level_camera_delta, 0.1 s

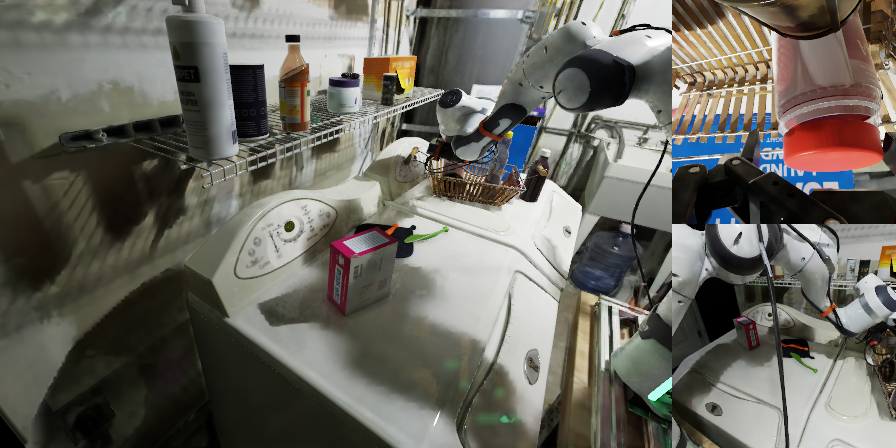R 481 385 1191, 42 70 57, -80 -1 60, 84. Camera 499, 3 51 86, 100 -6 0

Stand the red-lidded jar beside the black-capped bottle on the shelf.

R499503510499498500500
